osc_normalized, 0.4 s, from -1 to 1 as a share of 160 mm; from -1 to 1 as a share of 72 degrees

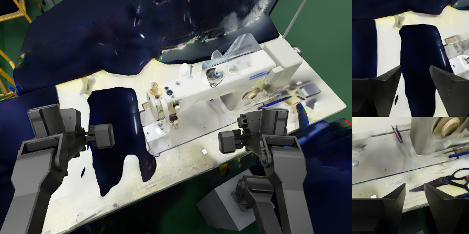R 169 -311 95, 56 -20 -80, -33 -94 0, 32. L 377 118 151, 58 -22 -79, -37 -93 -1, 50. Camera 45 -3 718, 40 -21 -89, -47 -88 0

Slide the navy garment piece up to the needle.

[-0.116, -0.622, 0.248, 0.000, -0.007, -0.271, 0.26, 0.088, -0.332, -0.417, 0.024, 0.079, -0.147, -0.17]
